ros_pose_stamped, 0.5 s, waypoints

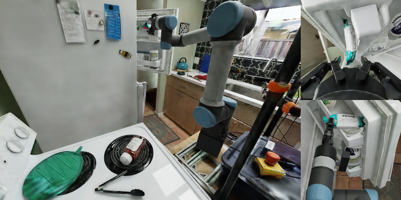R 672 -61 627, 95 -32 0, 6 17 -98, 70. Camera -79 753 518, 58 -68 -44, -75 -67 5
pose: {position: {x: 0.6723, y: -0.0610, z: 0.6268}, orientation: {x: -0.359, y: 0.610, z: -0.534, w: 0.463}}
gripper: {position: 0.0698}

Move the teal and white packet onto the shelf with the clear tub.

pose: {position: {x: 0.6230, y: -0.0403, z: 0.6583}, orientation: {x: -0.358, y: 0.609, z: -0.534, w: 0.464}}
gripper: {position: 0.0697}
